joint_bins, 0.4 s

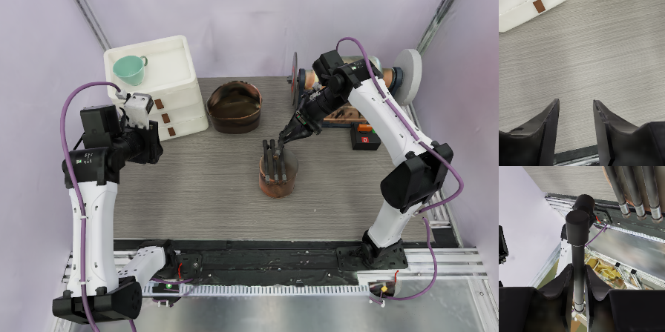R joints 22 101 106 -79 -39 56, 270 -57 270, -3 67 -75, -48 -66 -57, 11. L joints 3 58 76 -61 13 12, 248 287 284, 73 -20 -65, -26 -97 0, 32. Camera -175 30 909, 49 2 -87, -4 -100 -4

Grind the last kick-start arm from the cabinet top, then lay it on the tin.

136 140 147 116 161 84 0 128 128 128 128 128 128 93
